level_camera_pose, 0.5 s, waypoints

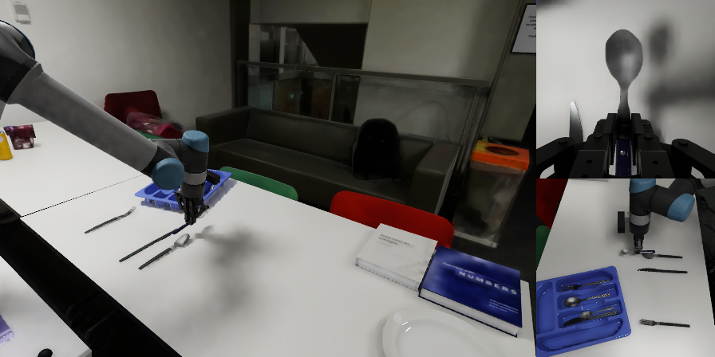R -243 550 868, -15 98 8, 85 17 -50, 11. Camera 616, 1 41 91, 100 -3 0
R439638467485598508585517450011

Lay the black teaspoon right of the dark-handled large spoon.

R441648431485598510581518444000
